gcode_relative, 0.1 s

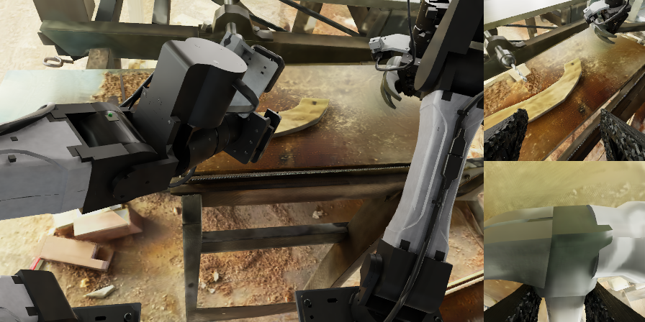R 440 -436 51, -8 -15 -99, 84 -54 1, 37. L 250 -59 197, 70 -54 -46, -64 -76 -9, 66. Camera -84 1 549, 57 -9 -82, -8 -100 5

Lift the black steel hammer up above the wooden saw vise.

T1 G91 G1 X0.0 Y0.6 Z-2.1 A0.0 B0.2 C0.0 S0.0
T2 G91 G1 X0.0 Y0.0 Z0.0 A0.1 B0.0 C0.2 S65.4
